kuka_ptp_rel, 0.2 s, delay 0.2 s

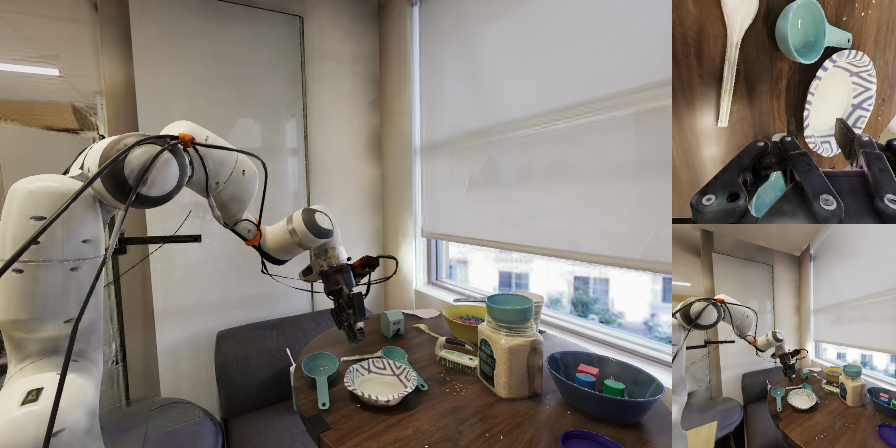R joints 7 5 17 -115 -35 105 -145, 529 86 83, 5 -55 -84, 5 -83 55, 40. Camera 172 -563 407, 43 90 -8, 90 -43 -2

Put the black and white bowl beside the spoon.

PTP_REL {A1 -0.08, A2 -0.05, A3 -0.10, A4 -0.87, A5 -0.58, A6 0.65, A7 0.16}
GRIP(40.4)
